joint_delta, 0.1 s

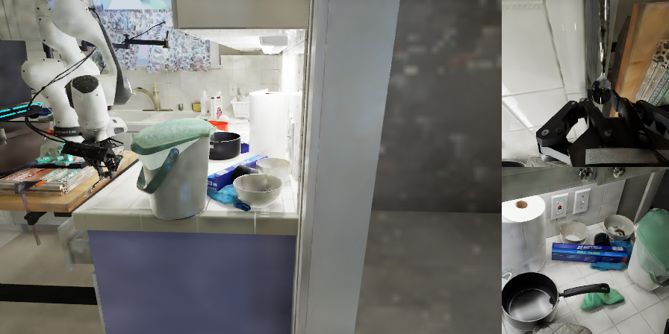R joints -46 6 0 -159 14 143 -142, 208 -189 26, -13 36 -92, -99 5 16, 33. Camera 754 -1189 396, -4 95 -32, 100 4 0

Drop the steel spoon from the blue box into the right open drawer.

R500500501500500500500467
